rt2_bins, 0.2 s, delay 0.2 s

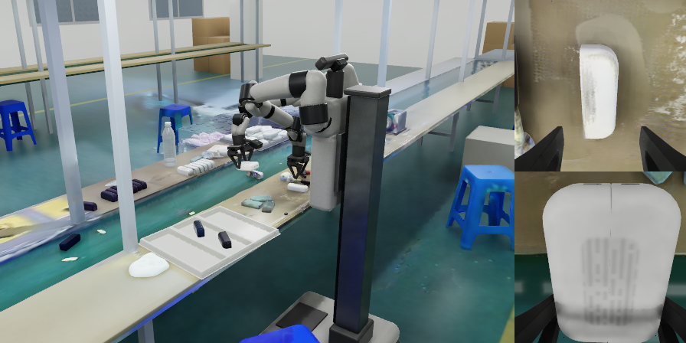R 410 -15 126, -17 0 -99, 0 100 0, 59. L 220 -159 78, 0 -1 -100, -17 99 -1, 49. Camera -785 1532 807, 55 -76 -34, -81 -59 0

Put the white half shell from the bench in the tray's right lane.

0 128 128 128 128 128 128 202 129 128 111 128 128 128 115
